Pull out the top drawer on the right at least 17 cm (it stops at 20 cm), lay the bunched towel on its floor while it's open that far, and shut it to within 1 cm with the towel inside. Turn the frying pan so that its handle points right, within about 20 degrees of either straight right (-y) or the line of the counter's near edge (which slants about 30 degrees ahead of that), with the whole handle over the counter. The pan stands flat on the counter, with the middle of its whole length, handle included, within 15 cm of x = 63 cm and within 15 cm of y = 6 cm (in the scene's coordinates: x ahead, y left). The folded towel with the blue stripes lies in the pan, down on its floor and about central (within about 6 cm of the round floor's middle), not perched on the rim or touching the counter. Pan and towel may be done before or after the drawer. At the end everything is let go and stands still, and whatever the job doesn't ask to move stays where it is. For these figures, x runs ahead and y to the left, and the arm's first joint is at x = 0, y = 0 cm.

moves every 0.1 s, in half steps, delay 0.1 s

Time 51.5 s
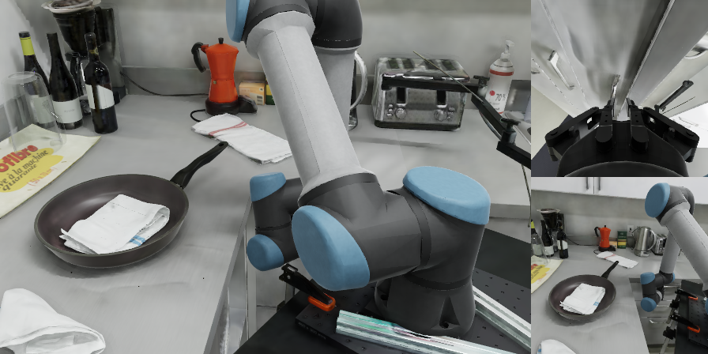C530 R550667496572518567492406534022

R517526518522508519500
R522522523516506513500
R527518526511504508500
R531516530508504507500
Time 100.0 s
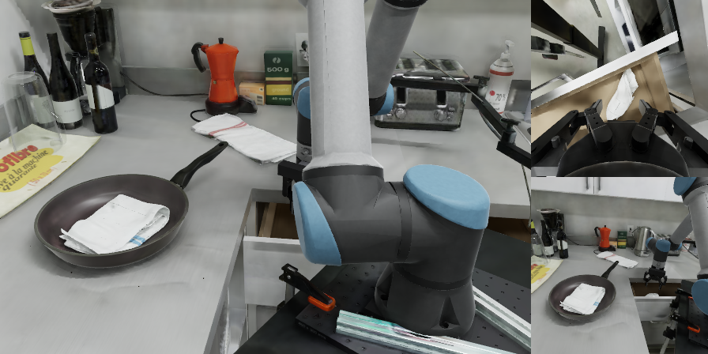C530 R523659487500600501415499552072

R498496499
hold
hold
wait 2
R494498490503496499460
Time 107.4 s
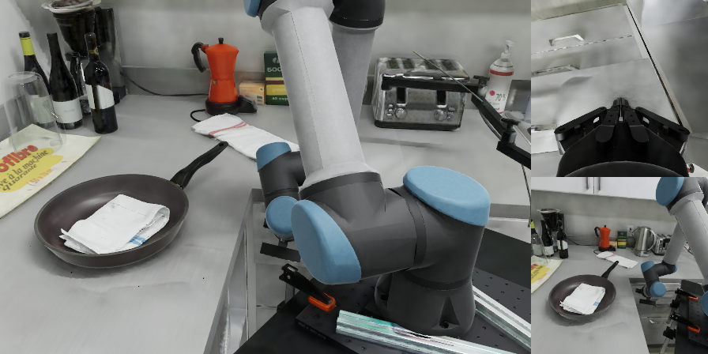C530 R513681504508565575403487522001

R509514550519502499499
R509512543514502499499
R507512538510502499499
R507510529507502499499
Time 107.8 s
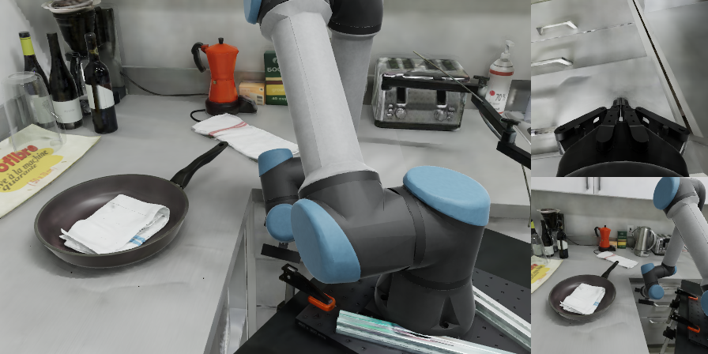C530 R514682511509559580403486521001

R507508524
R507506517
R505506512
R505504507
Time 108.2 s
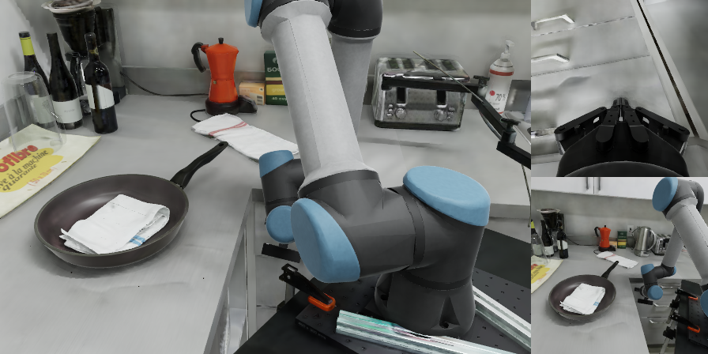C530 R514683513510557581403486521001

R503504506
R503496495497500501540
R503490486497500501540
R502482476496500500540
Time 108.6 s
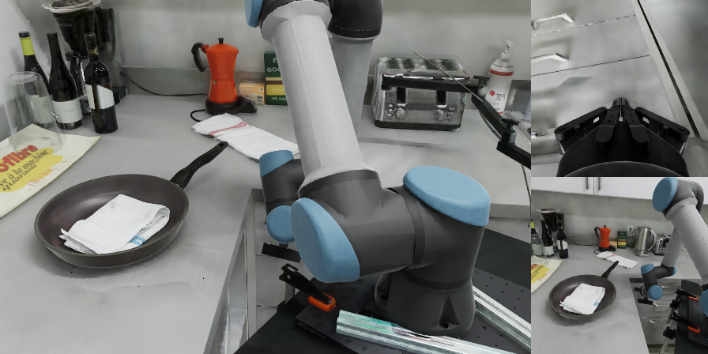C530 R515683513510558581403486521001

R501476469496500500540
R499472463495500502540
R500476466495500502540
R500474466492500502540
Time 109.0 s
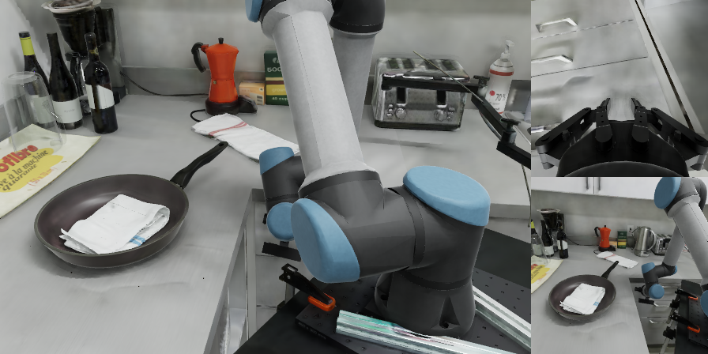C530 R515680510510559580403487521041

R501472464490500501540
R501470464486500501531
R502468462485500503517
R503468461483500502505
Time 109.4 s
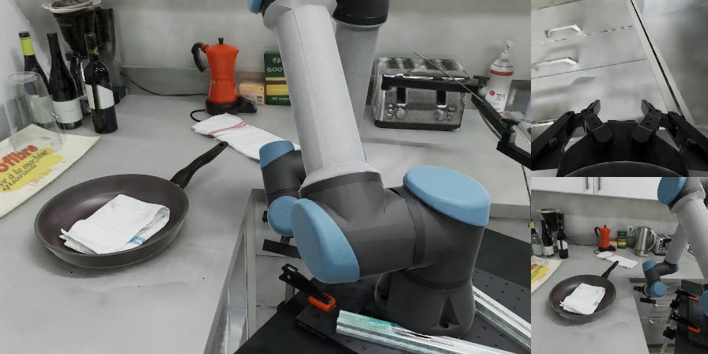C530 R515677506509562578403487522081

R503468461483500502500
R505468462481500501500
R505468462480502503500
R505468462480502503500
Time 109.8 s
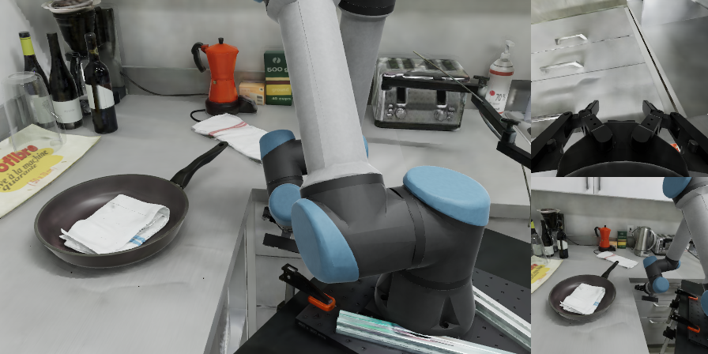C530 R515674501509568573403488522085

R506466460480502503500
R504474471485500503500
R504482480490500501500
R504490488
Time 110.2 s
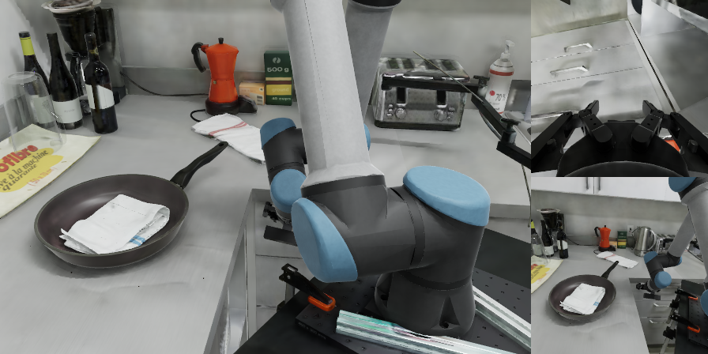C530 R515670497508573567403489524085

R504494493
R502498496
hold
hold
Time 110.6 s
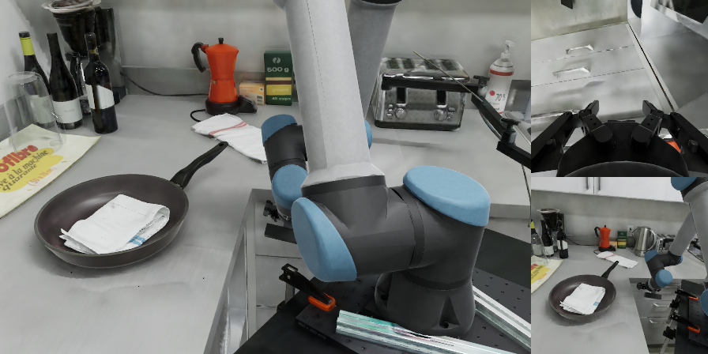C530 R516669496508575566403489524085

hold
hold
hold
hold
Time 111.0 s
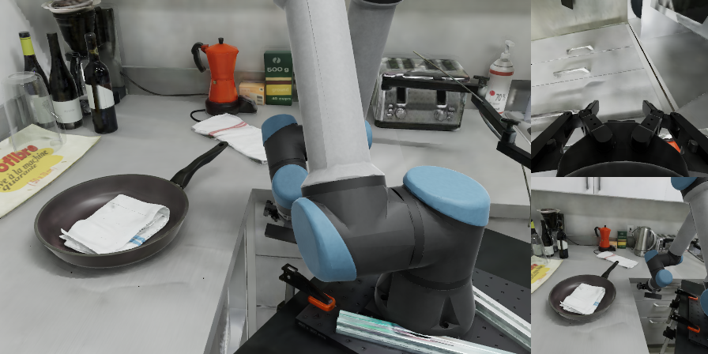C530 R516669496508575566404489524085

hold
hold
hold
hold
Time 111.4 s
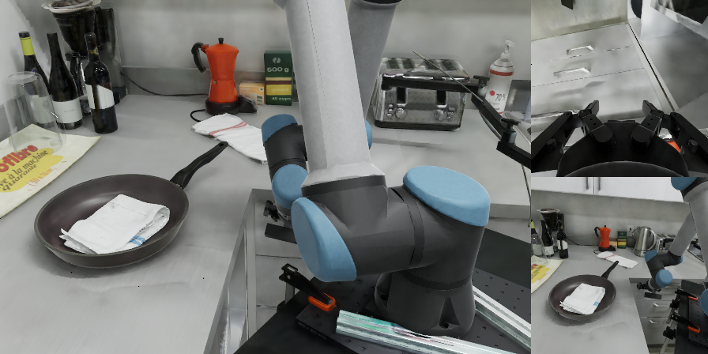C530 R516669496508575566404489524085

hold
hold
hold
hold
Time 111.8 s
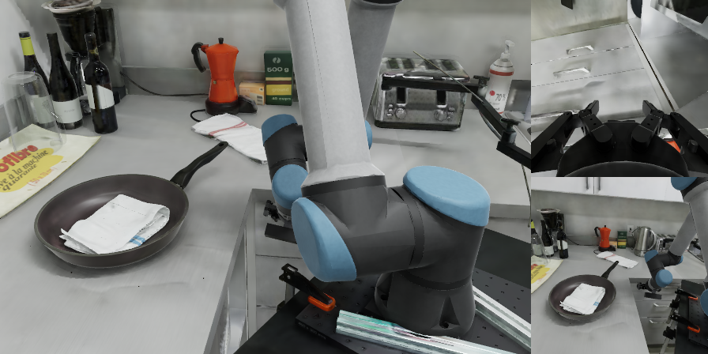C530 R516669496508575566404489524085

done
